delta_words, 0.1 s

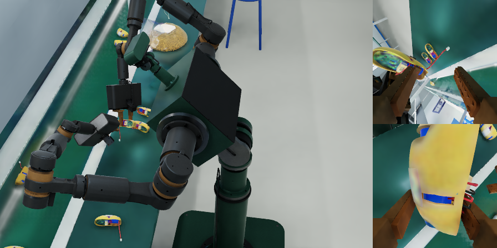R -232 1179 1541, 5 86 -50, -69 -34 -65, 36. L -278 1173 1468, 35 65 67, -77 61 -18, 36. Base. Camera 1331, 0 61 79, 100 0 0

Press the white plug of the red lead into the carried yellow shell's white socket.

R right 1 down 1 near 2 ccw 1 close 7 L down 10 away 1 tipaway 1 cw 7 tipleft 4 close 1 B500500500
